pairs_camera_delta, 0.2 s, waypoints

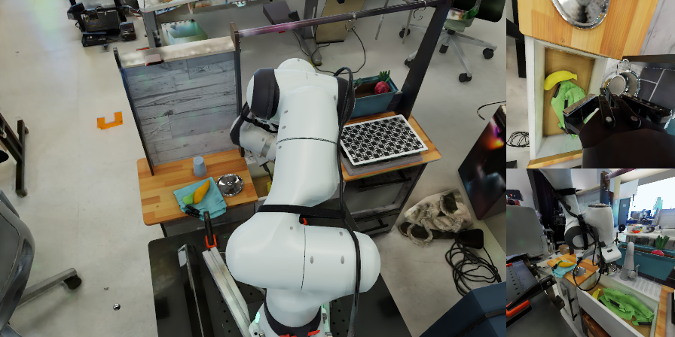R 54 -46 1485, -13 39 91, -45 -85 29, 6. Camera 1166, 0 -62 -79

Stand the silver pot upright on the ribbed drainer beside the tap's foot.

position x=+0 y=+0 z=+0 rotation rx=-0.1 ry=+0.1 rz=+0.1 grip=-6
